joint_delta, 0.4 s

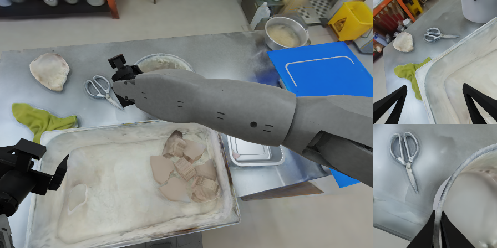R joints -74 -27 96 89 -113 -36 -48, 656 35 141, 46 16 -87, 45 -89 7, 8. L joints -20 1 5 -136 -52 47 50, 451 239 190, 79 -3 -62, -34 -85 -39, 89. Camera 321 -70 663, 37 -11 -92, -8 -99 8

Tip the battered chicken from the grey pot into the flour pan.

R525519495471525512472492 L500500500500500500500499
